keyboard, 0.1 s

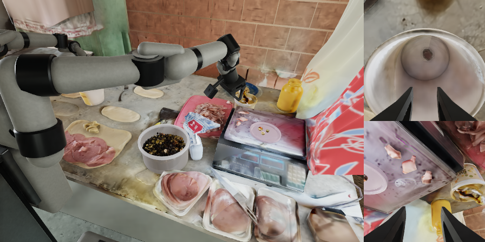R 215 459 763, 39 91 16, -37 0 93, 38. L -494 553 1075, 6 100 -5, -60 0 -80, 26. Camera 681, 0 61 79, 100 0 0

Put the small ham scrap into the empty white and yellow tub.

R> z2 L> a1 r17 s1
